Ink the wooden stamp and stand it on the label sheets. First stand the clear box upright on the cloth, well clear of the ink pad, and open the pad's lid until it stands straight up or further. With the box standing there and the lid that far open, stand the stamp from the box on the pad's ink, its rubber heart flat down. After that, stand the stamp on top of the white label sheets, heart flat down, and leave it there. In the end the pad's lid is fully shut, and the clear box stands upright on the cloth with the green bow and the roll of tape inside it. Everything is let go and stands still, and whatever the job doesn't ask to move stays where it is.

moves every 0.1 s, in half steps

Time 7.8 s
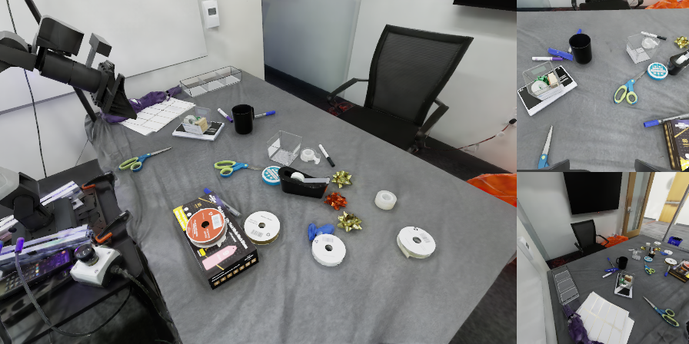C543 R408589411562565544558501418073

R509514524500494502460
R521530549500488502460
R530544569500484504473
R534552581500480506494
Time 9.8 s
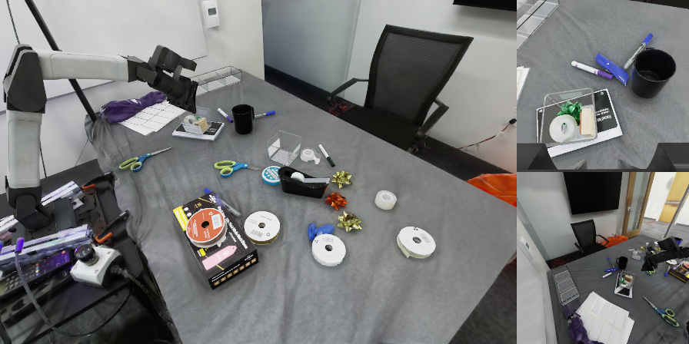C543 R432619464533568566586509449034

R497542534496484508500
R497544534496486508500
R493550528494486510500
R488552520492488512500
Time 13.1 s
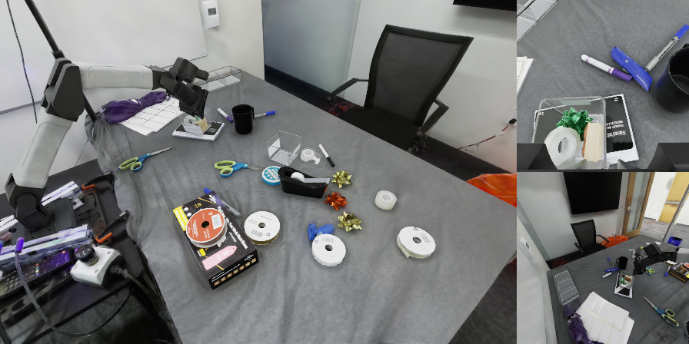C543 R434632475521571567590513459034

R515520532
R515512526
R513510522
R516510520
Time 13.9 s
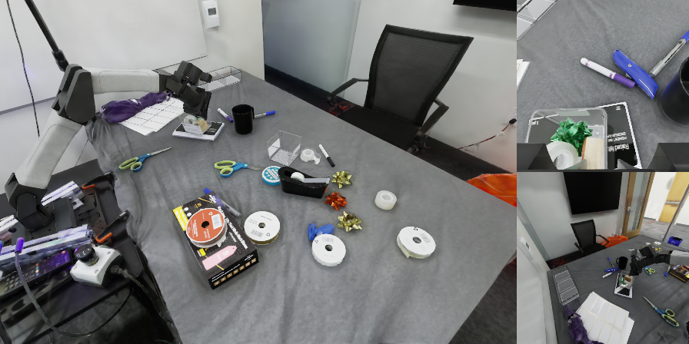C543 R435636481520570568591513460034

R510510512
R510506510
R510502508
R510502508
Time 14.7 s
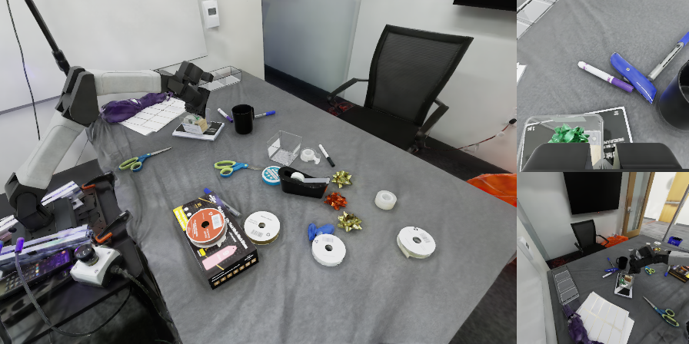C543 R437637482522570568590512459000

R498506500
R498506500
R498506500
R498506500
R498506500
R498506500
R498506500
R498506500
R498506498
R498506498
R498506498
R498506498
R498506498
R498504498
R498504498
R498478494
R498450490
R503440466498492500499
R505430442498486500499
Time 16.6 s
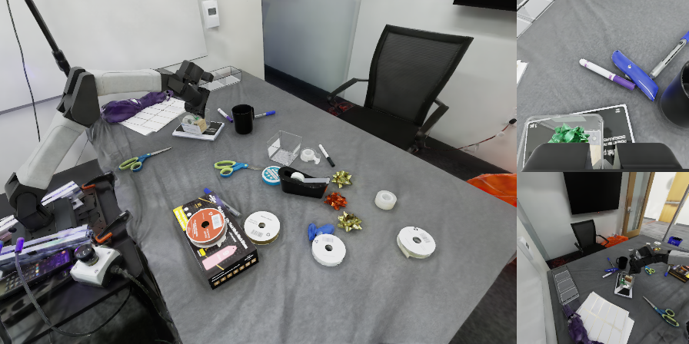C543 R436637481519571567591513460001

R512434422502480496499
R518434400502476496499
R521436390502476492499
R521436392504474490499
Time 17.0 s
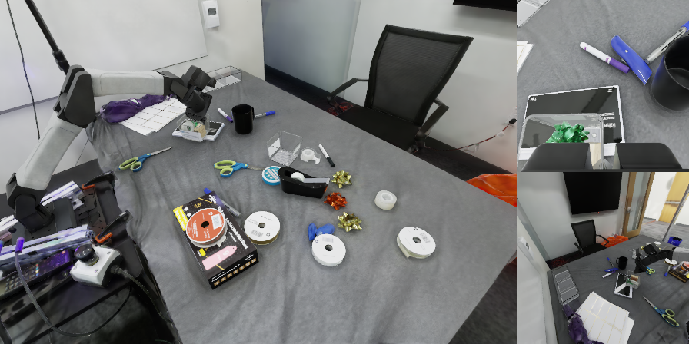C543 R439637468510572568594516469001

R515438398504470490499
R510436406506468488499
R508434408506466488499
R506432408508466488499
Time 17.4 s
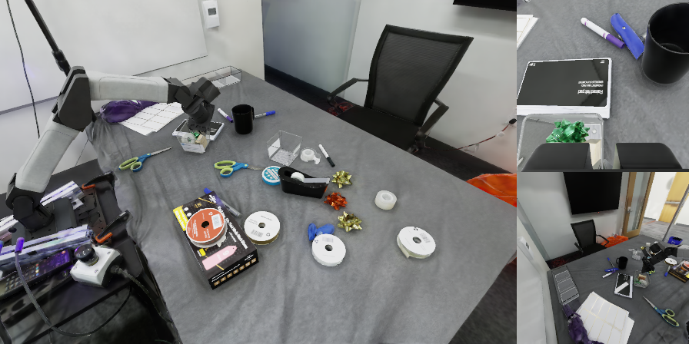C543 R441639454502574568596517479001

R506424412510466488499
R506422414510466486499
R508422414512466486499
R510422418512466484499
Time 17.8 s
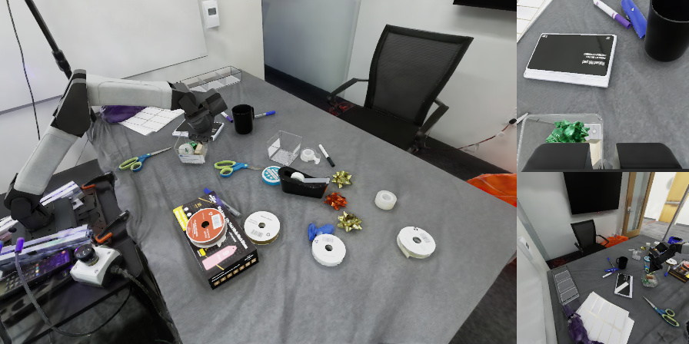C543 R443638437492573568598517494001

R512428418512466486499
R508444414510466490499
R504460414506466494499
R494482418504468498499
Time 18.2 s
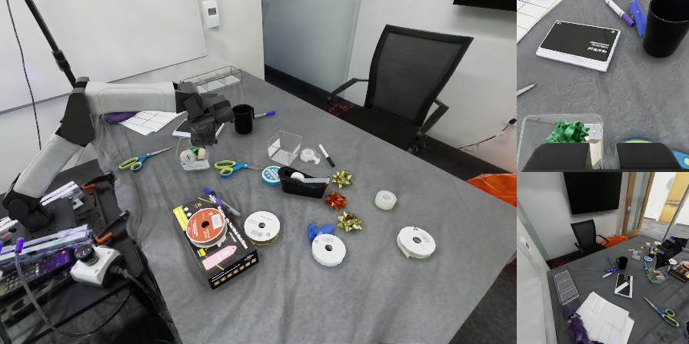C543 R448634426487571569599512506001

R488492428504472500499
R483488446504476500499
R487488468506484496499
R490486486506488494499
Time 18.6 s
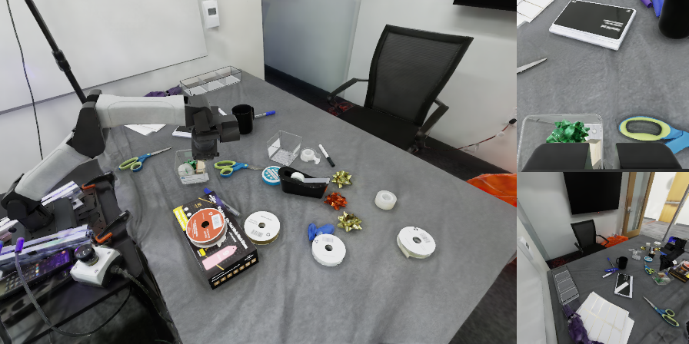C543 R447639416477571567597515517001

R494486494506494494499
R498490490502496492499
R498494488498498494499
R502490482494498492499
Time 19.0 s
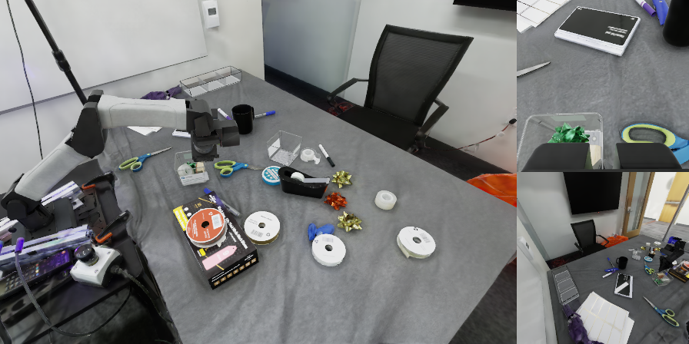C543 R447641417476567570597514520001

R502494482492500492499
R502500482492500492499
R502506482492500494499
R504506480492500494499
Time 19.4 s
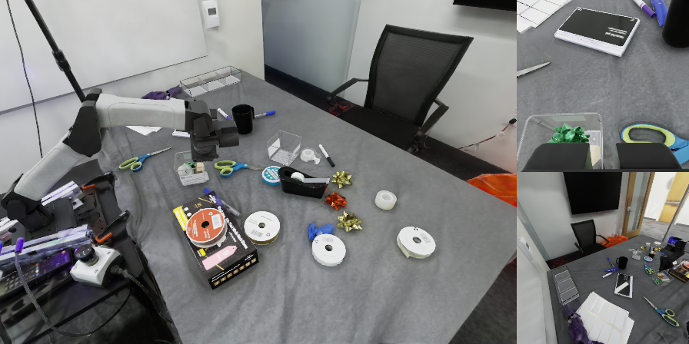C543 R446641417476567571597513520001

R504506480490500494499
R504506480490498494499
R504506480490498494535
R505506478488498494535
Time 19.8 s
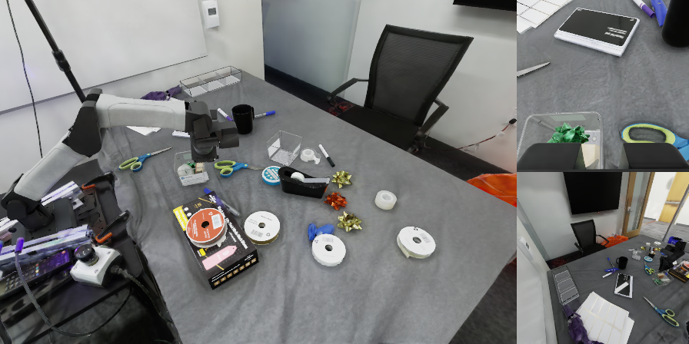C543 R446642417476567570597514520018

R504504480490498494529
R506494488494500494507
R506488494498500494500
R506488496498500494500
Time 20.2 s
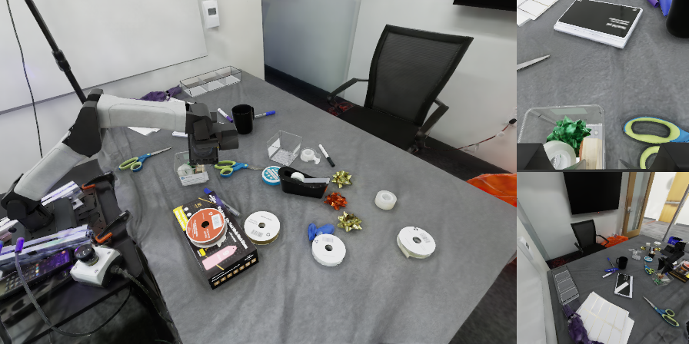C543 R446643415476569568597514520036

R508488498498500494500
R508488498498500494500
R506488498500500494500
R506488498
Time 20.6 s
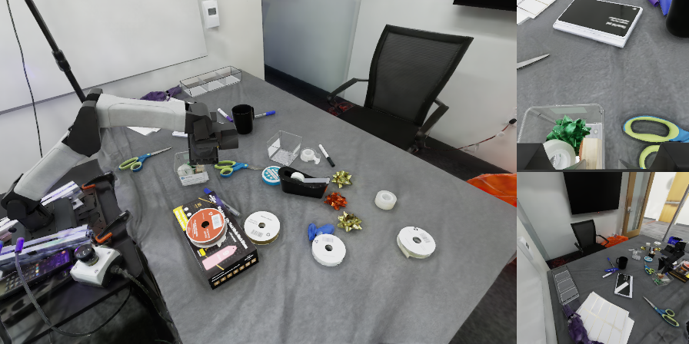C543 R446643415476570568597514520036

R506490500
R504490502
R502490504
R502492504
R502492504
R502492504
R502492504
R502492502
R502492502
R502492502
R500492502
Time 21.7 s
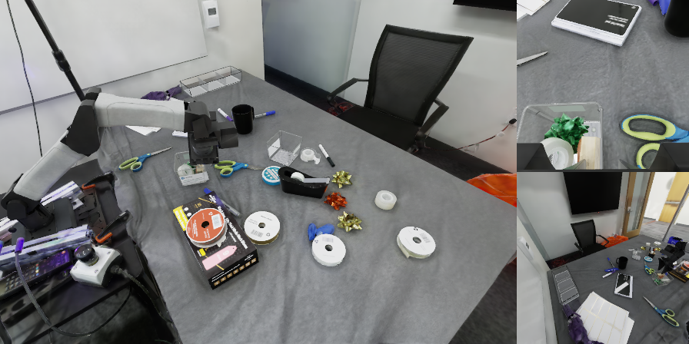C543 R447643415478571567597512520036

R500494502
R498496502
hold
hold
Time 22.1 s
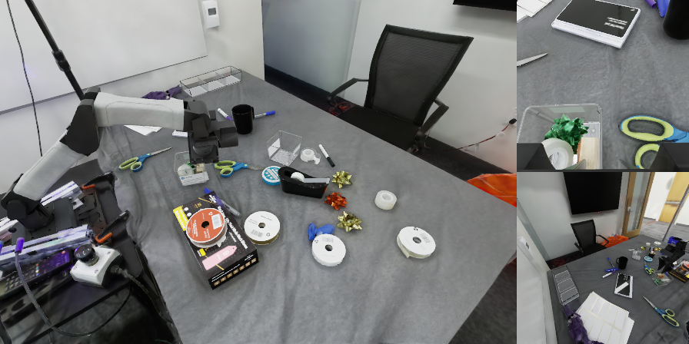C543 R447642415478570568597511520036

hold
hold
R498468496
R500436494
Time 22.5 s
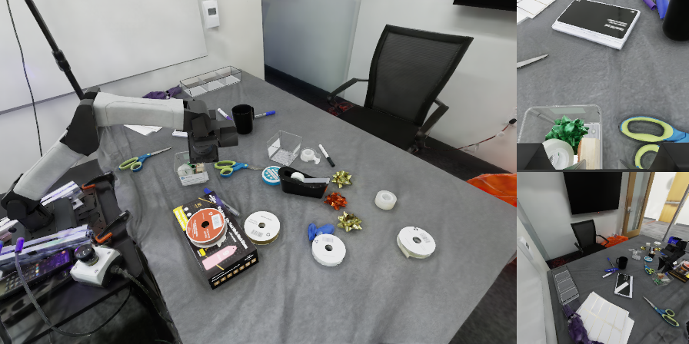C543 R447640415479570568597511520036

R494412502498500496500
R482414512496502494500
R441460553488508484537
R420494592483514466537
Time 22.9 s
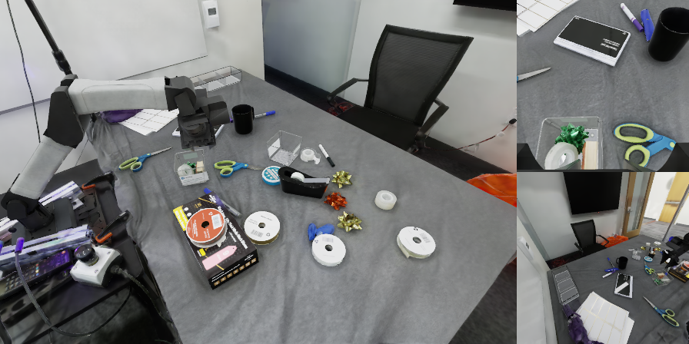C543 R447626415485571569598503518048

R413516636479518445526
R452510665484522422500
R486510666490530410500
R496512652492540410500
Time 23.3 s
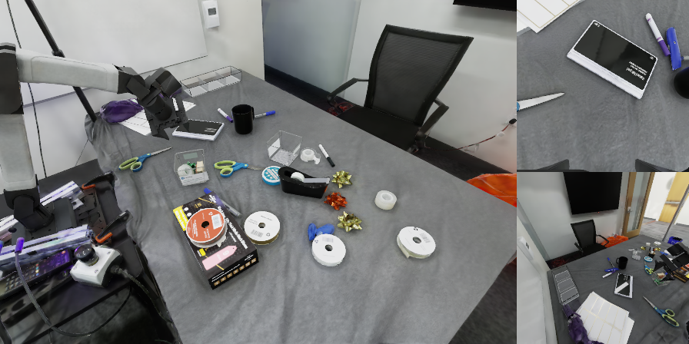C543 R423628439503579561596480522075

R493512642492544412500
R485506636492546414500
R475500633492546414500
R467510629492546416500
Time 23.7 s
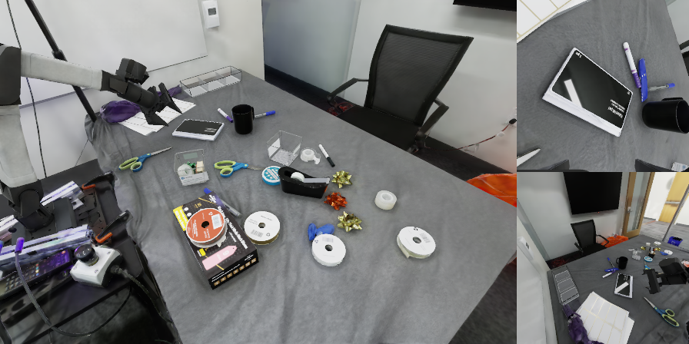C543 R412627468545569557578439514074

R459534607486548420500
R454538589486546420500
R447540553488544422500
R439542529490542424500
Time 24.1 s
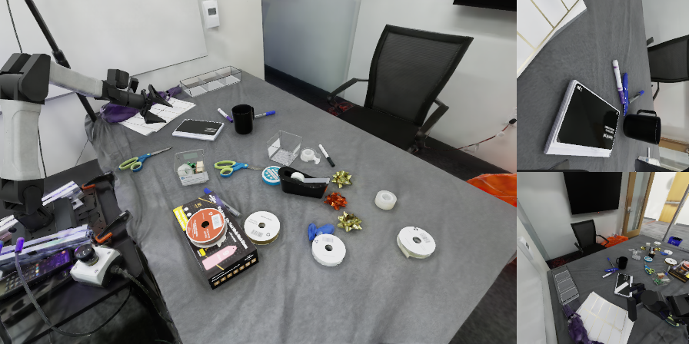C543 R400633486573550546552415510074

R466532499493534446500
R490518488495526464500
R510504482498518480500
R518500484500516486500
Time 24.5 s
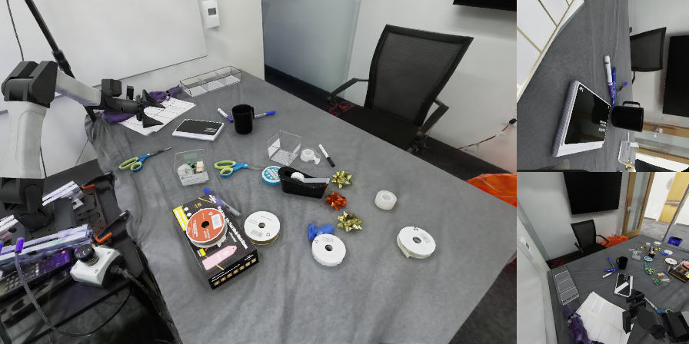C543 R395635486584538538538408508074

R512510488498510492500
R504516492498508494500
R502520494496504496500
R500524496
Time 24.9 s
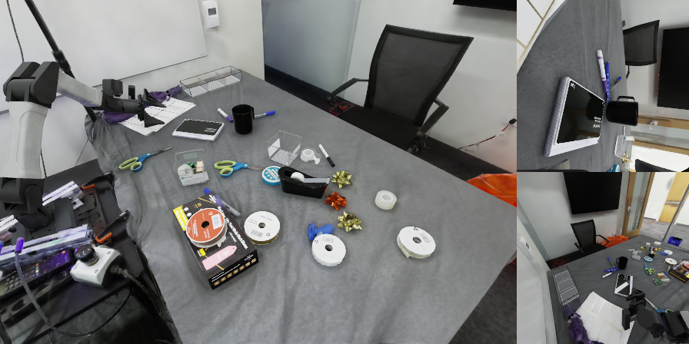C543 R397635485587534535535406506074

R498520496
R498510498
hold
hold
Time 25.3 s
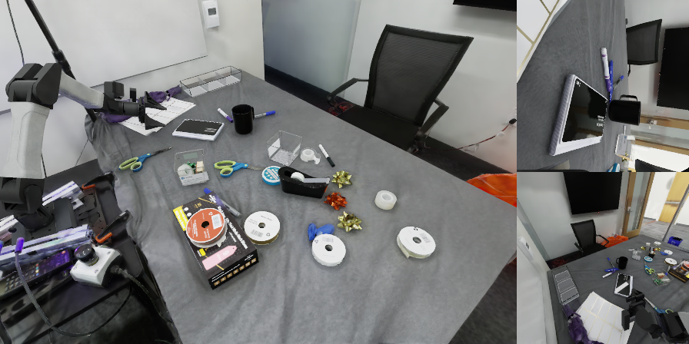C543 R397637485587535535534406507074

hold
R505512526500500502461
R515524552500500502461
R517528556500500502475
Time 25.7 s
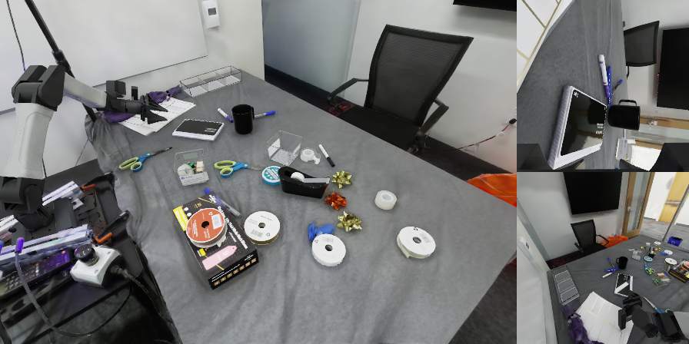C543 R398637491587533536534406504032

R521538553494502502500
R523540545490502502510
R523538547490502502500
R521536535490502504500
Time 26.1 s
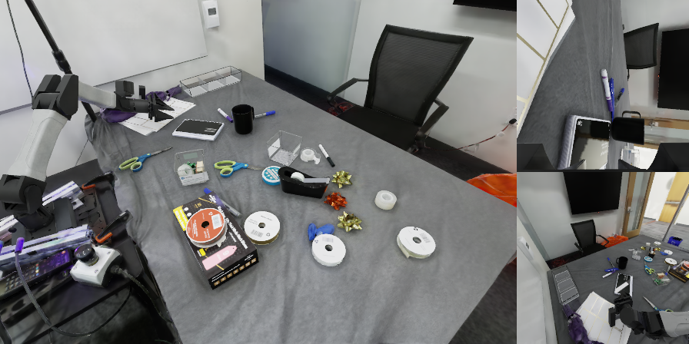C543 R401641501588532535534406502037

R517534524488500504500
R516530518488500504500
R514530514490500504500
R510526506490500504500
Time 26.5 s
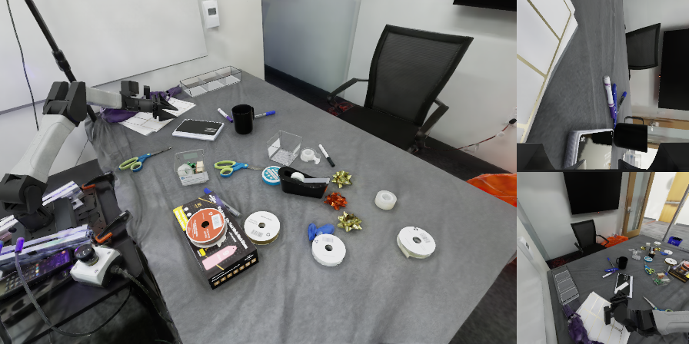C543 R403644505588532534534406502037

R508526502490498504500
R508526502490498504500
R510526506492498504500
R512528508492498504500
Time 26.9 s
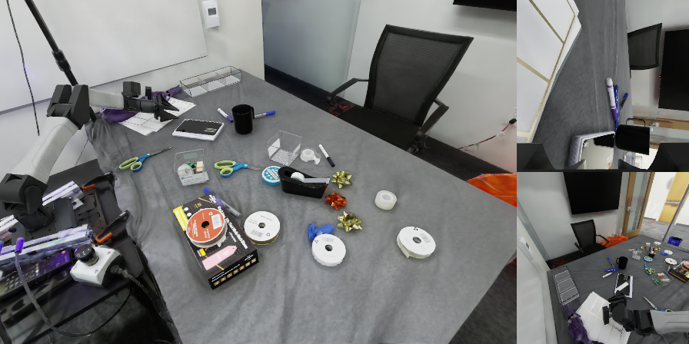C543 R403645506588533534534406503037

R512528506492498504500
R510526502492498504500
R506520498492498504500
R504518496492498504500
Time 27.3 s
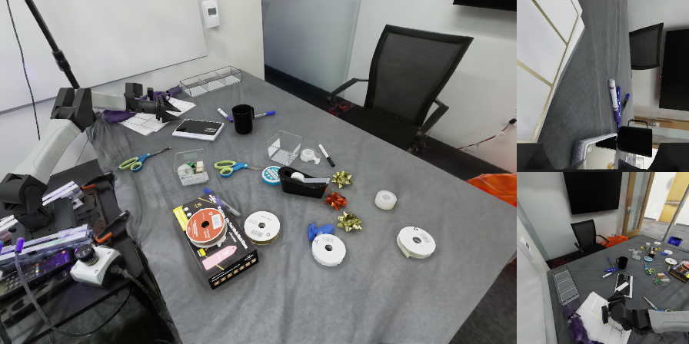C543 R404647507588533534534406503037

R504514498492498504500
R504514498492498504500
R504514498494498504500
R504514496494498502500
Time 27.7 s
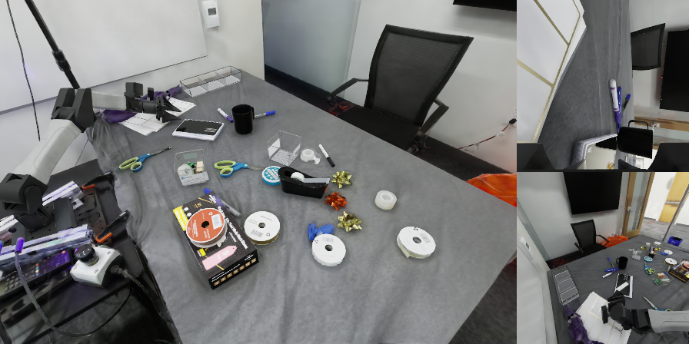C543 R404647507588534534534406505037

R502514496
R500510498
R498508498
R498506498
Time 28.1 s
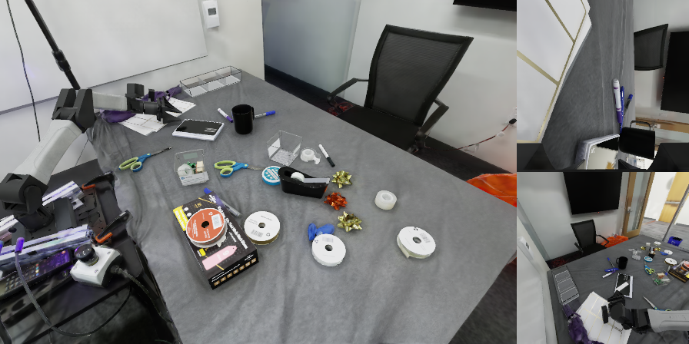C543 R405649507588535533535406506037

hold
hold
hold
hold
hold
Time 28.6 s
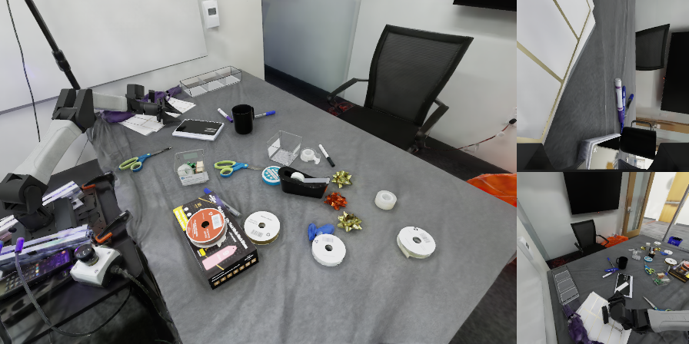C543 R405649507587535533535407508037

R498496502
R500494504
R500494504
R500496502502500500523
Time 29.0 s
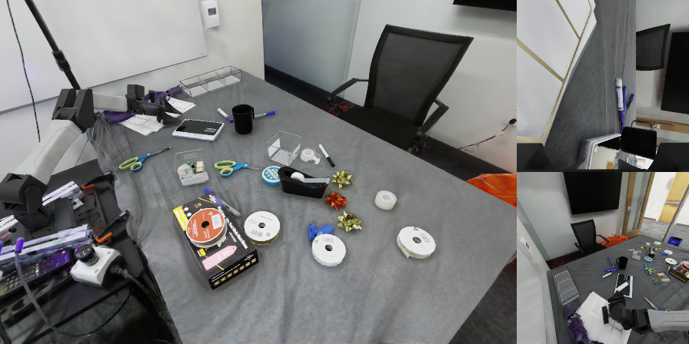C543 R405650507587536533535407508041

R500500500500500500523
R504500498500500500514
R510500496
R514502492500502500500
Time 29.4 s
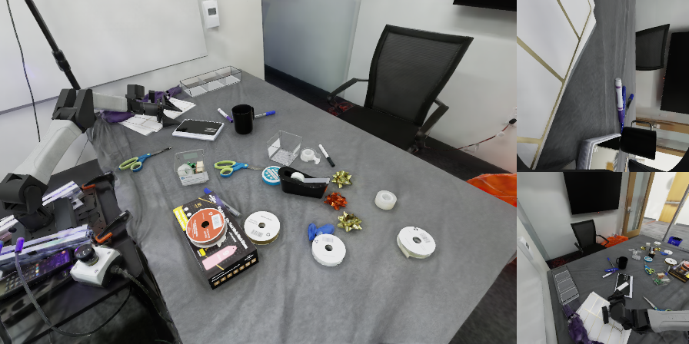C543 R405650507588535533535406508060

R518500490
R522500489500504500500
R524500487
R524500487498506502500
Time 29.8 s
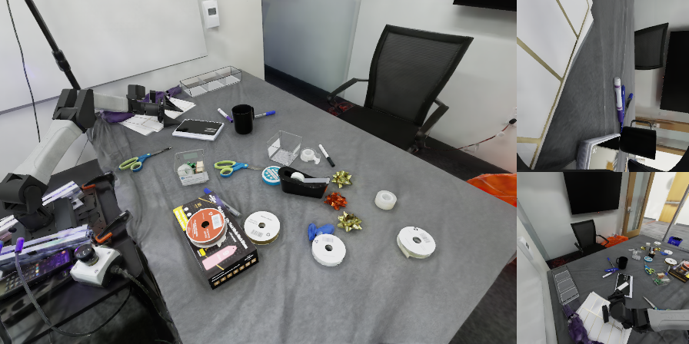C543 R406650506588534533534406506060

R522500487
R518500488
R514500490
R510500492498502502464
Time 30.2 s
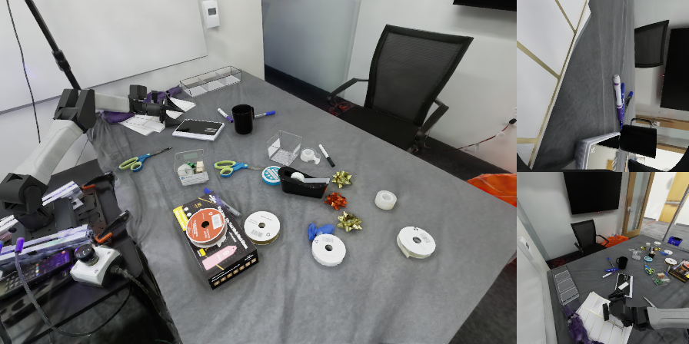C543 R408650506588535532535406506053

R510500492498502502464
R510500492498504502477
R510498492
R508498492498504500508
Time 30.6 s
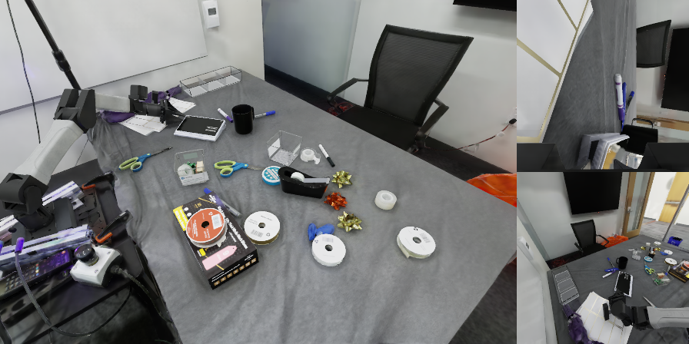C543 R409650505588536531535407507026

R506496496
R502496498
R500496500
hold
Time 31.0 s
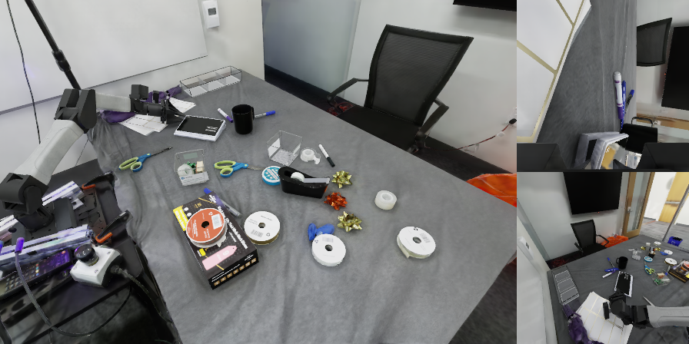C543 R409650505588536530535407507025

hold
hold
hold
hold
R490502504500498500525
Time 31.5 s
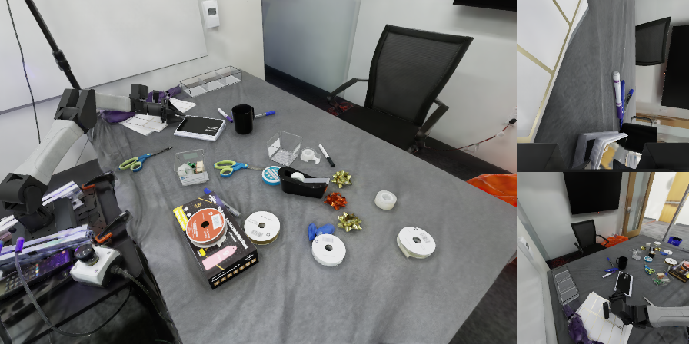C543 R409649505589535530535407507030

R480502510500496500525
R481498524502494494515
R483502532500492494500
R485502536502492492500
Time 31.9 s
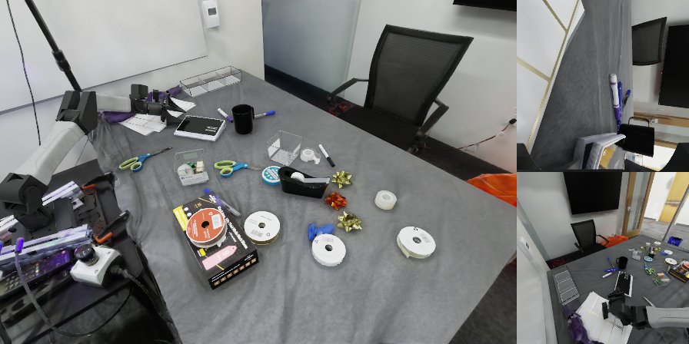C543 R409649507589533531533406505050

R493494532502492490500
R499486526502492490500
R505482524504492490500
R509482524506492490500
